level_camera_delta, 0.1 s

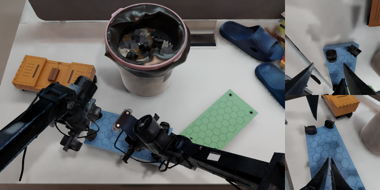R -58 772 255, -57 71 42, 60 0 80, 0. L -189 744 251, 1 100 0, 40 0 92, 71. Camera 855, -2 89 45, 100 2 0

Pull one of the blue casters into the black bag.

R502525499499500499500 L504528511502483499499
